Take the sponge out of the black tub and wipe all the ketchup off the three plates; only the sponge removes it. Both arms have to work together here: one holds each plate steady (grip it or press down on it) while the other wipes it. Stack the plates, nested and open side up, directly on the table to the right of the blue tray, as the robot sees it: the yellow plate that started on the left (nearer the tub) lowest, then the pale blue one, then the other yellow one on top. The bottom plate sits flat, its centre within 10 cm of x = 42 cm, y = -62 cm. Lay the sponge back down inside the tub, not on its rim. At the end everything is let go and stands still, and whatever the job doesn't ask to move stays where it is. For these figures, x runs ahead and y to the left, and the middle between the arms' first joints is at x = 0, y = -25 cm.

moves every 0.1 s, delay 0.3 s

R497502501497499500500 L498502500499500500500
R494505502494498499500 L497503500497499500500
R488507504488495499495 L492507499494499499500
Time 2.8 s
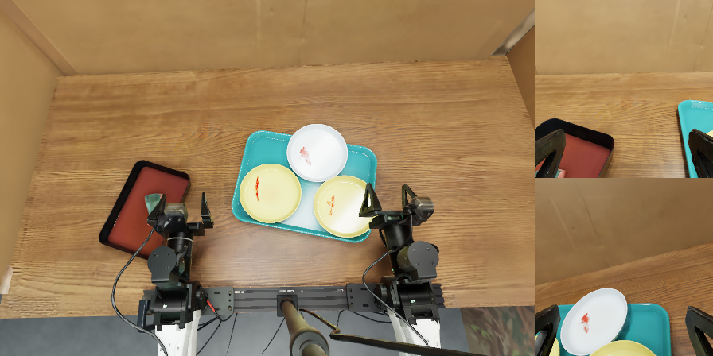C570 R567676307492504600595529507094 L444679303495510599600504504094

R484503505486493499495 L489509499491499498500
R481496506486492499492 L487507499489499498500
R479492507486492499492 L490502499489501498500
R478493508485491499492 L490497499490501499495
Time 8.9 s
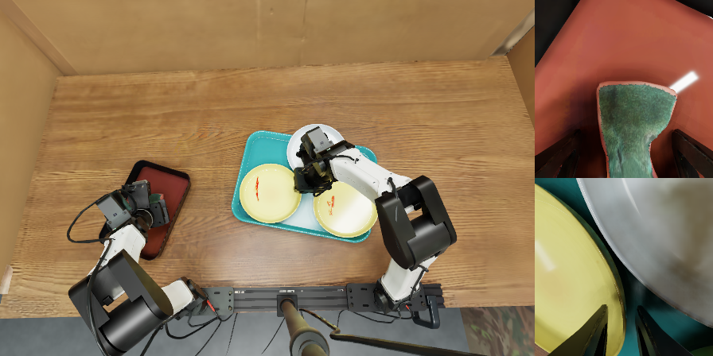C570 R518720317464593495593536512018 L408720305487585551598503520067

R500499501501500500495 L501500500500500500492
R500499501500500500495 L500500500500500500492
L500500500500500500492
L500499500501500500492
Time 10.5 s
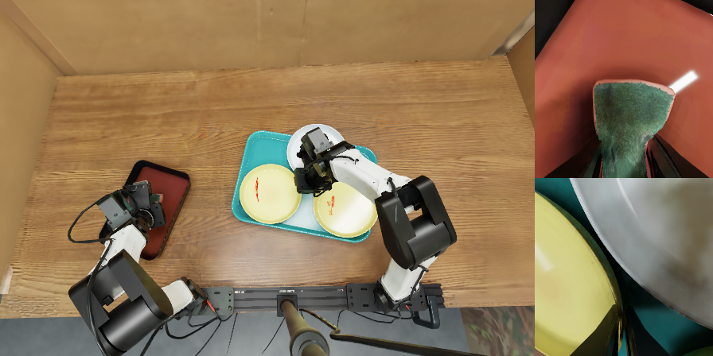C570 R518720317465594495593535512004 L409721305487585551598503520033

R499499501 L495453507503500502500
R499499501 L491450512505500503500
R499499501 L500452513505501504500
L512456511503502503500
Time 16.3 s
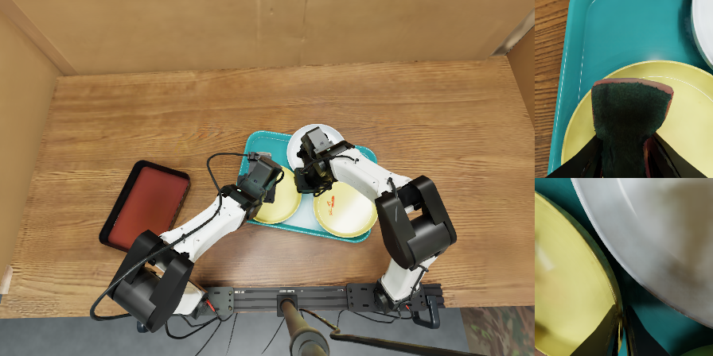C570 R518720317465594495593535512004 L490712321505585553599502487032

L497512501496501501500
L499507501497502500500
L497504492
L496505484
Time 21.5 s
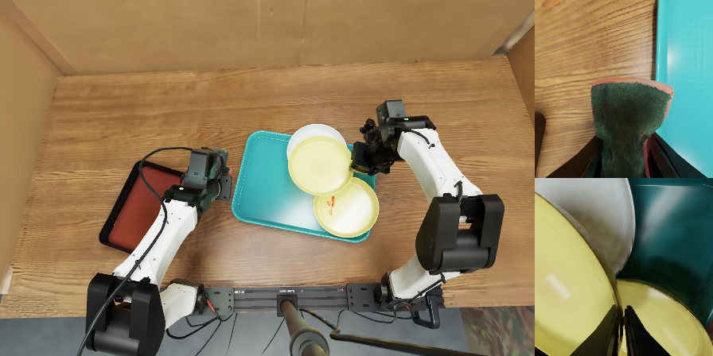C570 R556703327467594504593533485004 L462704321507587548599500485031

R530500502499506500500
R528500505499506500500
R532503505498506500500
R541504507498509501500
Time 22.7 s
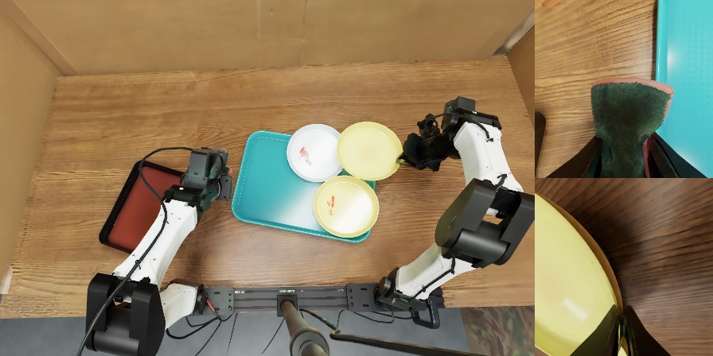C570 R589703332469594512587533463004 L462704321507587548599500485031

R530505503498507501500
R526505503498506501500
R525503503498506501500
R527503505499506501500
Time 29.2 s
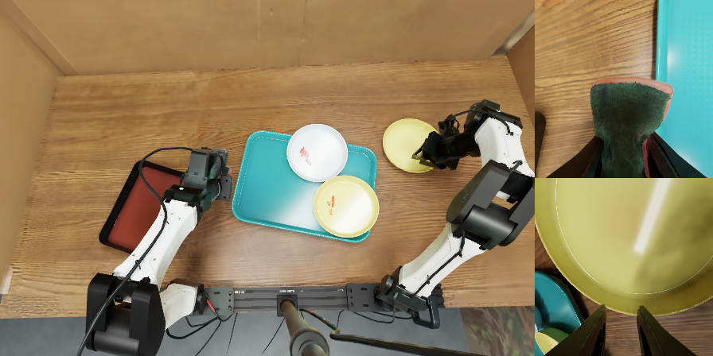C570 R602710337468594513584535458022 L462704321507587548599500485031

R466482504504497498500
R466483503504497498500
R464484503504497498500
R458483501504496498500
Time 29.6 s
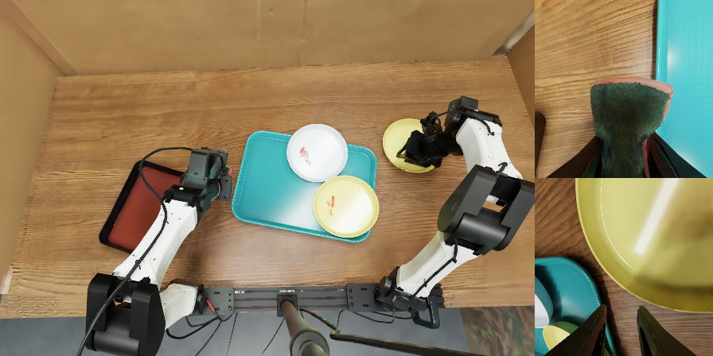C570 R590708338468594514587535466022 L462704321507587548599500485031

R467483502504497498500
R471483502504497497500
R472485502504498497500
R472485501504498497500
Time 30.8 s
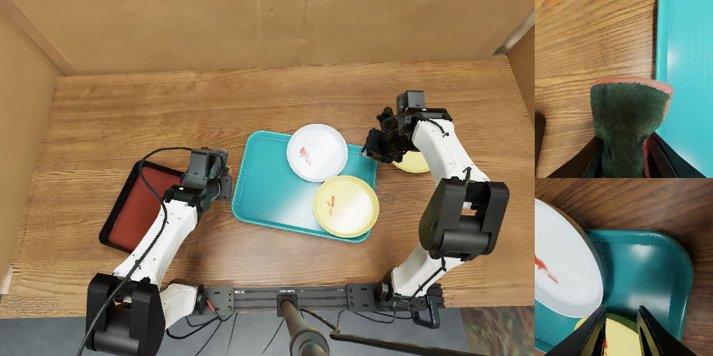C570 R564705338467594513592535480022 L462704321507587548599500485031

R490486501504500498500
R493487502504501498500
R496487502504501498500
R497488501503501498500
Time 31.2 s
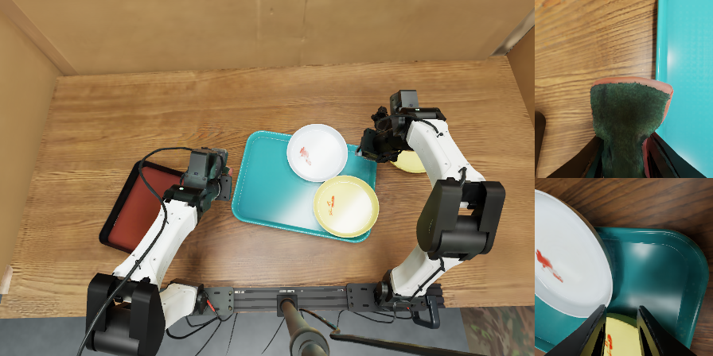C570 R561705339467594512592535482022 L462704321507587548599500485031

R498488501503501498500
R498488501503501498500
R498488501503501498500
R498489501503501498500
R500493501
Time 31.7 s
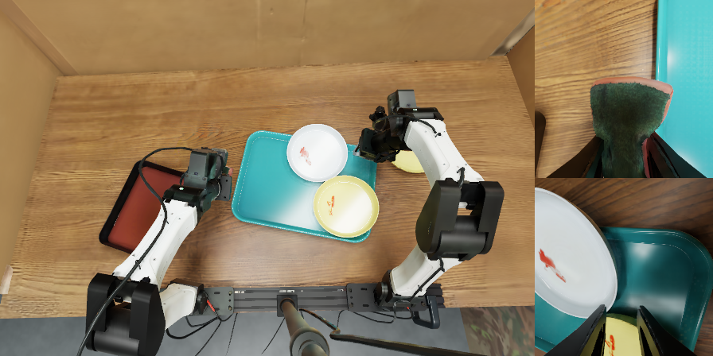C570 R560704339467594513592535483022 L462704321507587548599500485031

R500497500
hold
hold
hold
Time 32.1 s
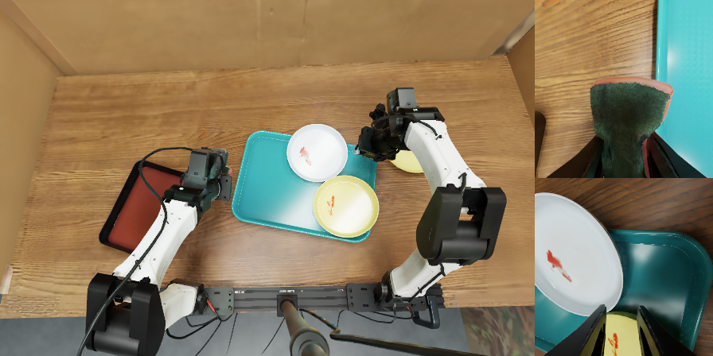C570 R560701339469594516593534483022 L462704321507587548599500485031

hold
R497506502502498500500 L510500504501500501500
R495512504504496500500 L520500509
R493519504504495500500 L531500515503500501500
R492523502503495501500 L538499520504499501500
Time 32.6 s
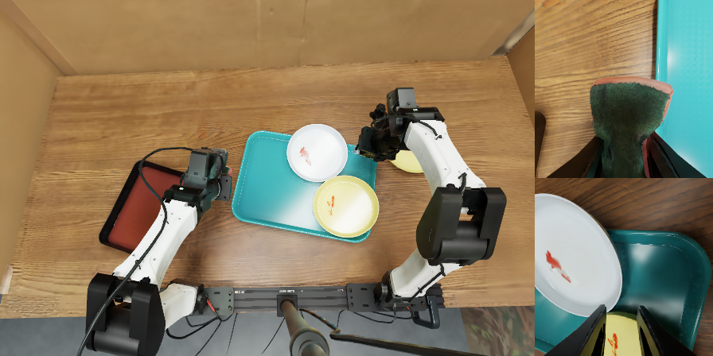C570 R560701339469594516593533483022 L462704321507587548599500486031

R491525503502494500500 L540498522505498502500
R493521500500494500500 L528498518504497502500
R494523500499495500500 L528498518504496502500
R494528500497497500500 L531498520504496502500
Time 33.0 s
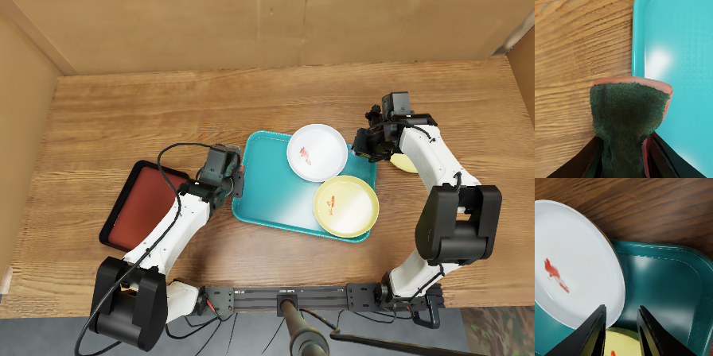C570 R558705342469592522593534487022 L471705324507587549599501483031

R493532499496498500500 L540498522505497502500
R495529497495498500500 L530499518504497501500
R497526497495499500500 L530499518504497502500
R498523498496499500500 L533499520505497502500
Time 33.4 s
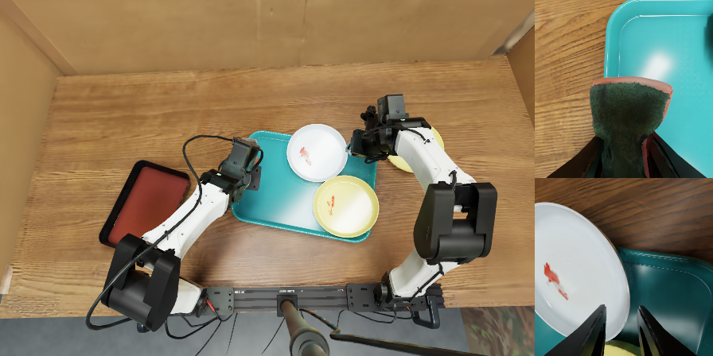C570 R556708344468592524593535492022 L482704329505586551599504484031

R497524498496499500500 L541499521505498502500
R498523497495499500500 L531501514503498502500
R499521496495500500500 L530501515503498502500
R500518496496500500500 L532502516503498503500
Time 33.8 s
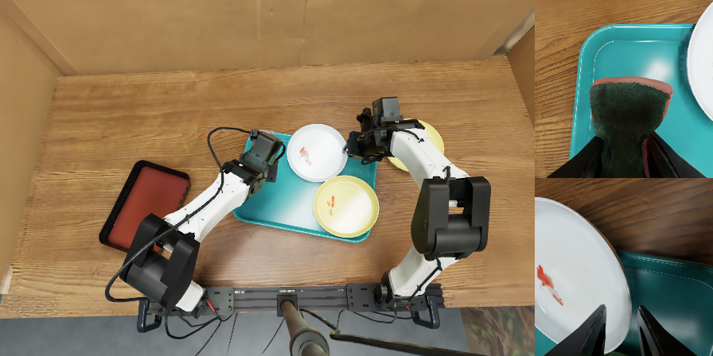C570 R554712344468592524593535493022 L493704335504584554599505484031

R500516497496500500500 L540502518504498503500
R500516496496500500500 L531503512503498503506
R500515497496500500500 L529503512503498503500
R500513497497500500500 L528502514503498503500
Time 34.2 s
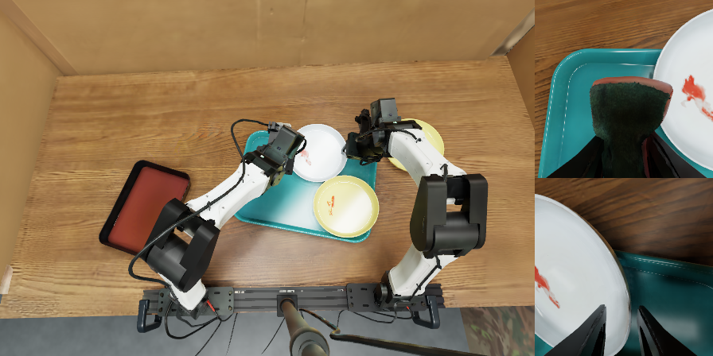C570 R554713344468592523593535493022 L503703341503582557599507485031

R500508498 L530503514504498503500
R500503499 L527504510503499503500
L521505508502499503500
L514504506502499502500
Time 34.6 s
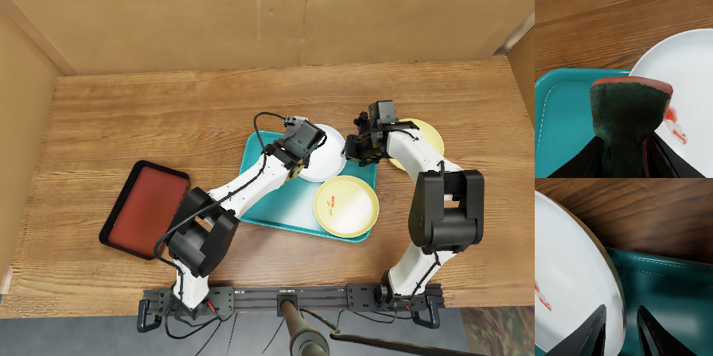C570 R554717343468592520594534492022 L513703346502581559599508486031

L512504505502498502500
L513504503502499502500
L514505503
L513506502
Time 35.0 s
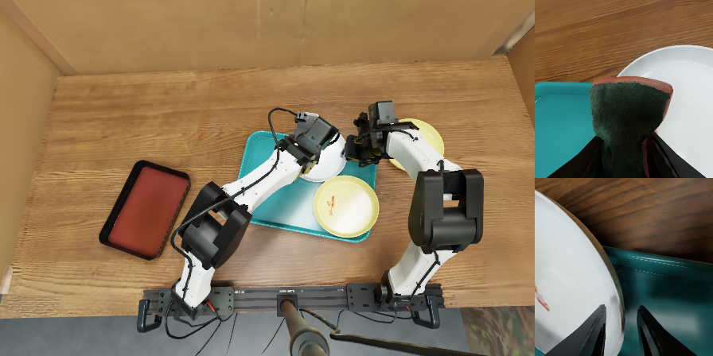C570 R554717343468592520594534492022 L519703348501580560599510486031

L512506502
L512506502501499503500
L512506501501499503500
R500500500500500500495 L509506500
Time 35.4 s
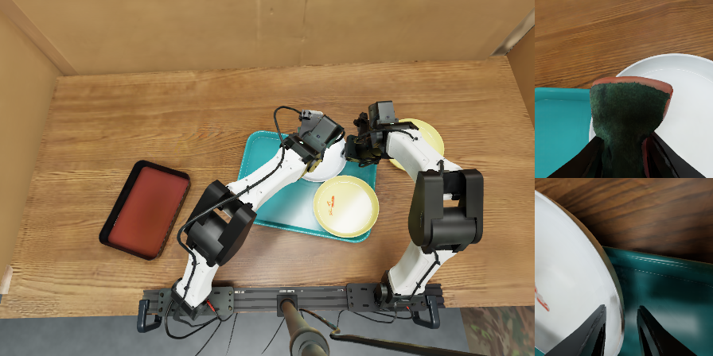C570 R554717343468592520594534492022 L522703350501579561599510486031

R500500500500500500495 L506506500
R500500500500500500492 L504506500
R500500500500500500492 L504506499
R500500500500500500493 L504506499
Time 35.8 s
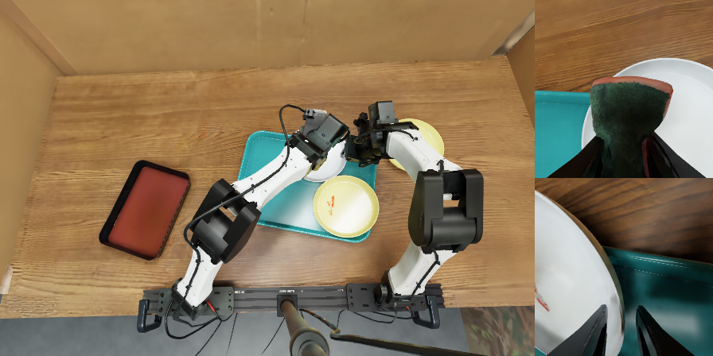C570 R554717343468592520594534492019 L524703351500579561599511487031

R499500500500500500495 L504506499
R500500500500500500495 L504506498
R500500500500500500495 L503504499
hold
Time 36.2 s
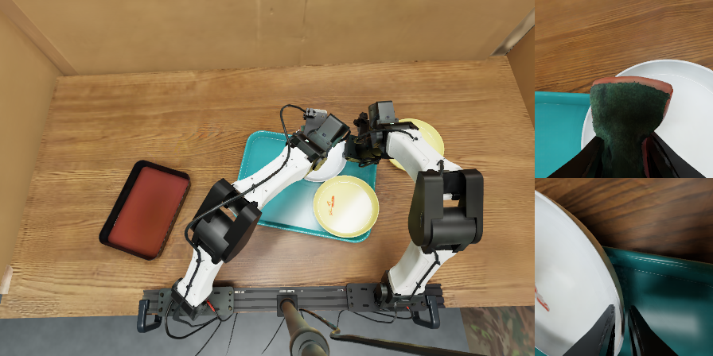C570 R554717343468592520594534492007 L524703351499579562599511487031

hold
hold
R500500500500500500506
hold
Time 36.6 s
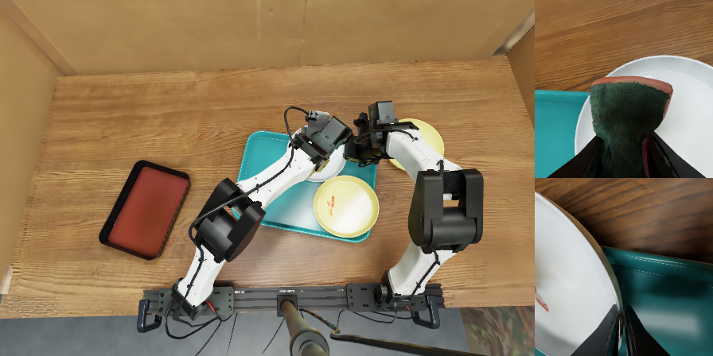C570 R554717343468592520594534492003 L525704351498579562598513487031

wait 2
L499507496499500499500
L498515492499500498500
L497527492499501497500
L495538491497501499500
L496535492496501500500
L497532495496501500500
L498524502496501500500
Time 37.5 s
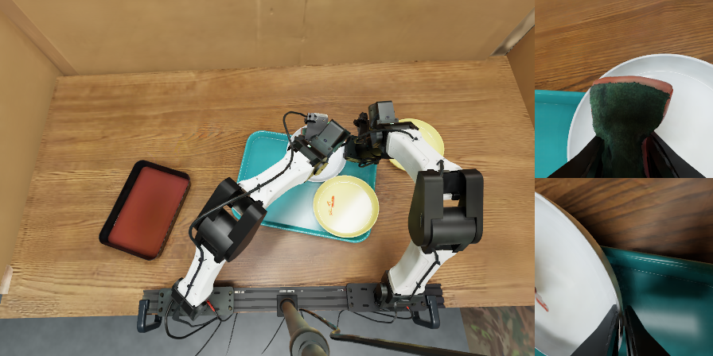C570 R554717343468593520594534492003 L525708351499577563599510488031

L499516510497501500500
L501509508
L501503508
L497506496
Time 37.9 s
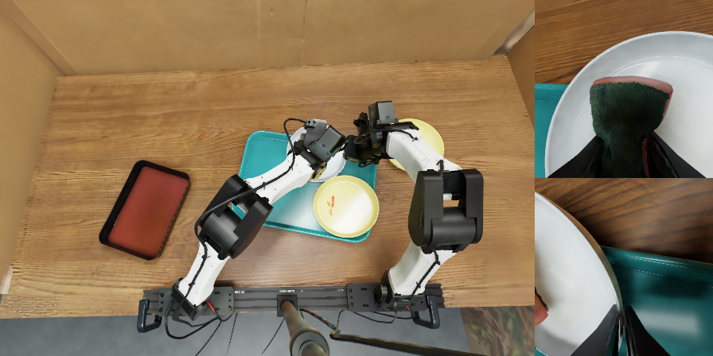C570 R554717343468593520594534492003 L525715351499578562599511488031

L495508488
L494510480
L492511473497501500500
L491511476496501501500
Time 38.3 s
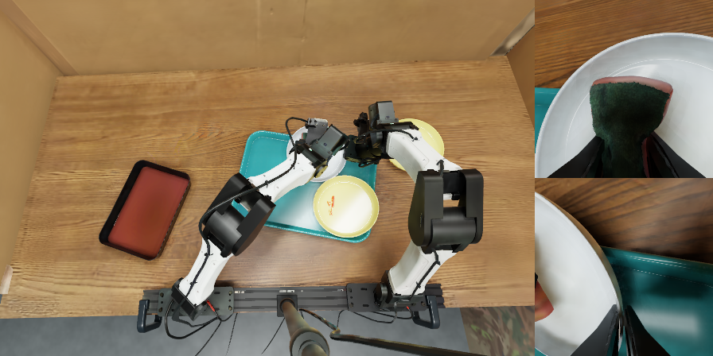C570 R554717343468593520594534492003 L526716352499578563599510488030

L493511481496501501500
L496509494496501500500
L497507503496501500500
L499505511497501500500
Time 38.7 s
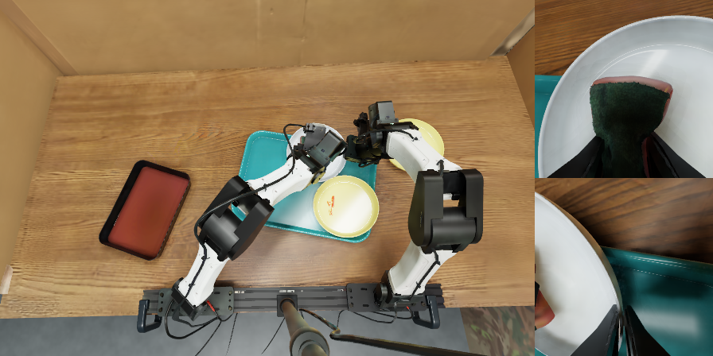C570 R554717343468593520594534492003 L525717349499577563599510488030

L503504517497502499500
L501506515497502499500
L497509508497502499500
L494511495497502500500
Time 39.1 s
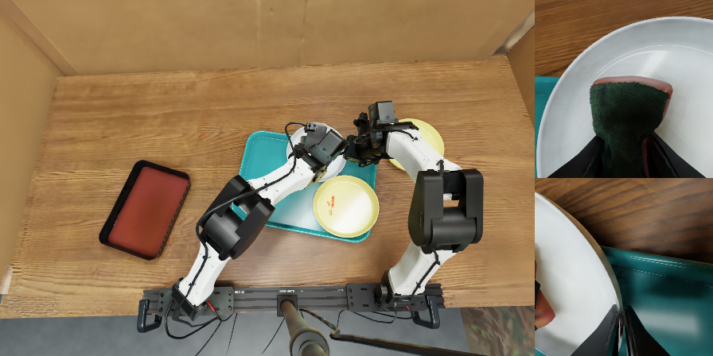C570 R554717343468593520594534492003 L526716350499578563599511488030

L493513486497502500500
L492513486497502501500
L492512487496502501500
L491512488496501502500
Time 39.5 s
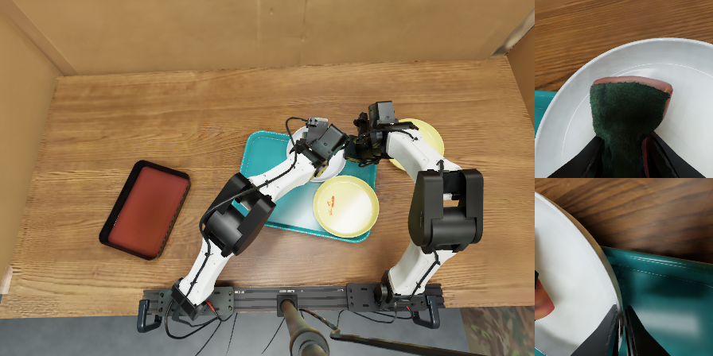C570 R554717343468593520594534492003 L527716352500578563599509488030

L492512488496501502500
L491502488496501502500
L490491489496501502500
L492477486496502501500
L496463485497502499500
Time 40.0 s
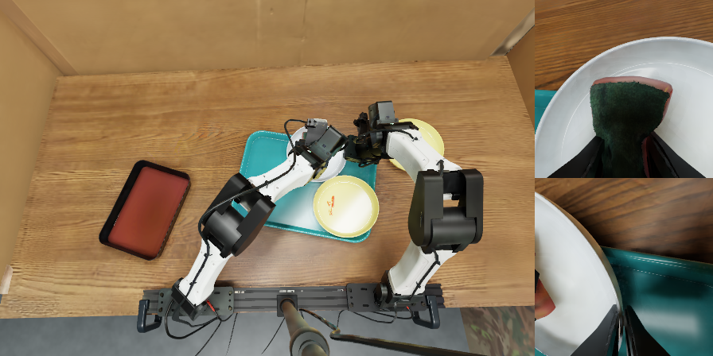C570 R554717343468593520594534492003 L527716352501577564599509488030

L500456489500502497500
L503459481501502494500
L505467470501503493500
L502477458498504494500
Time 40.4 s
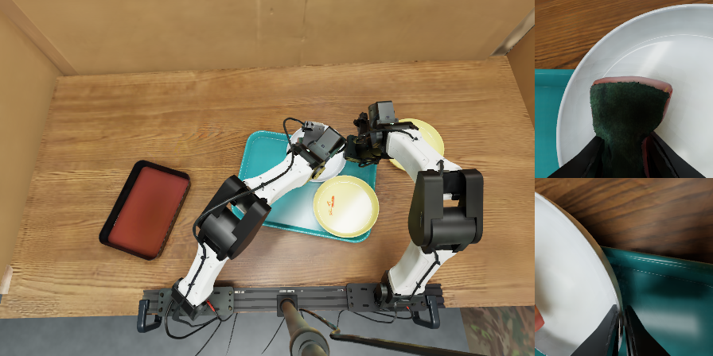C570 R554717343468593520594534492003 L522714347496581558598514487030

L501485466498503495500
L499488466497502495500
L496489463496502495500
L496488455496502494500
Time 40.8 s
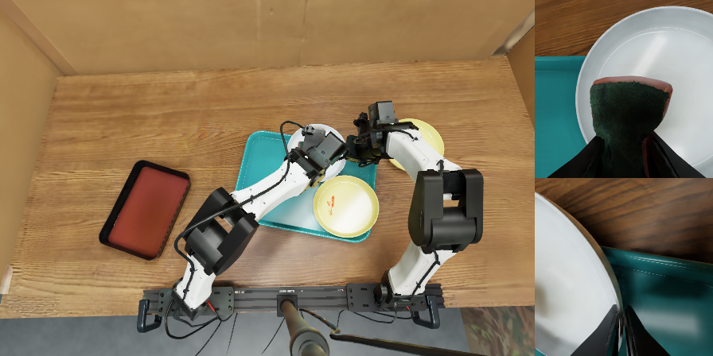C570 R554717343468593520594534492003 L523707338500582558598511484030

L500487466498502494500
R500494499498500500500 L500488466497502494500
R500488499497500500500 L497491462496502495500
R499481502496500500500 L495492454495502495500
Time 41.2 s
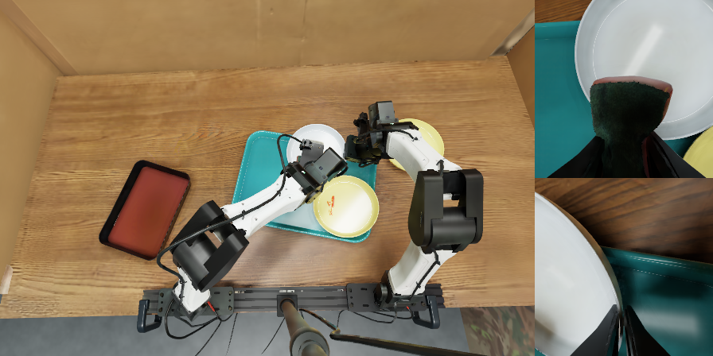C570 R554717343468593520594534492003 L521706327503584554598509481030

R499481508 L498490466497502495500
R501469511499500501500 L499490473498501495500
R503459509496501501500 L498493475498501495500
R503460513 L497495477497501496500
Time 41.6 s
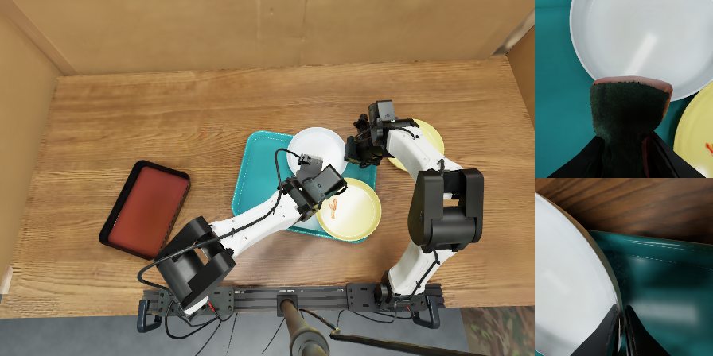C570 R554716341468594514594533489003 L520705315506586551597506478030

R516470516503503502500 L499494485498501497500
R531481510501506501500 L500494493499500497500
R540485507500508501500 L500495495
R544487509502508501500 L500495495
